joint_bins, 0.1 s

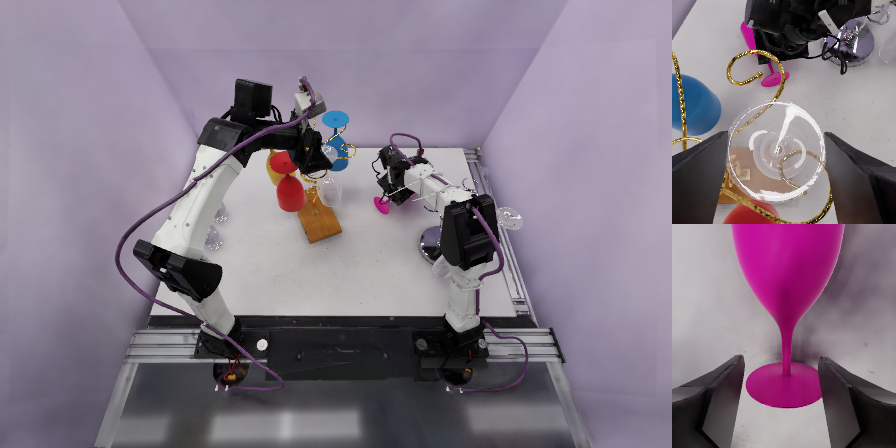R joints 19 121 98 -44 25 69, 474 -181 86, 48 -27 -83, -75 -61 -24, 57. L joints -21 103 121 -51 44 23, 378 42 373, 30 -87 -40, -94 -34 3, 70. Camera -110 11 858, 51 0 -86, 0 -100 0

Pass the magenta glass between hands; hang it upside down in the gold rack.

128 131 127 131 128 128 158 128 128 128 129 128 128 163
